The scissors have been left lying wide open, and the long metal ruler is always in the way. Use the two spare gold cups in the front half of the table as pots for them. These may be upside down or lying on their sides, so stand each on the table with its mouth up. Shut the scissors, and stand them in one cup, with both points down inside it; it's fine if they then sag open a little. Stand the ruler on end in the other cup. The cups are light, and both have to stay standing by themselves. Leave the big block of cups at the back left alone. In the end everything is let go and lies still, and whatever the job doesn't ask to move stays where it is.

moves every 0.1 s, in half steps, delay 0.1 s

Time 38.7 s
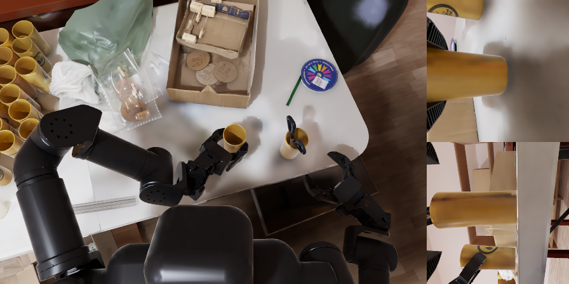C572 R567761320434499575425499434095e584733198 L515765338552557564422500563059e414680307

hold
hold
L500502503502500501536
L502502501500500500536
L503502500500500500529
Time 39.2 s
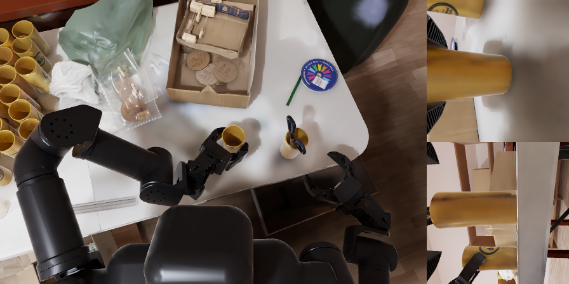C572 R567761320434499575425499434095e584733198 L515765338551557565422500562064e414680307

L503502500500500500513
L492490491
L483480479
L473468469
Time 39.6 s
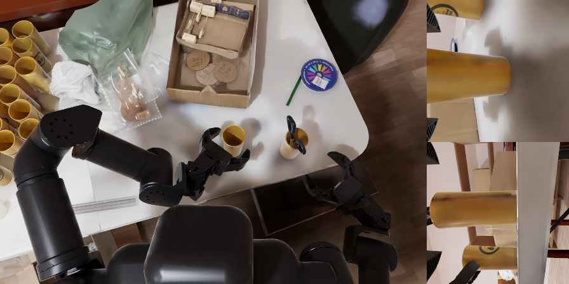C572 R567761320434499575425499434095e584733198 L514764337551557565422500562094e413679307

L471460462
L466450459
L466442456
L471440462
